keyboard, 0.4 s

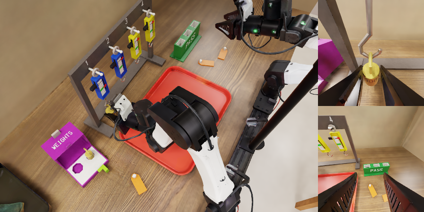R 224 549 673, -74 35 58, 61 -1 79, 57. L -174 727 410, -85 25 47, 49 0 87, 36. Camera 794, 0 86 51, 100 0 0

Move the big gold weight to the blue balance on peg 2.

L> e1 x10
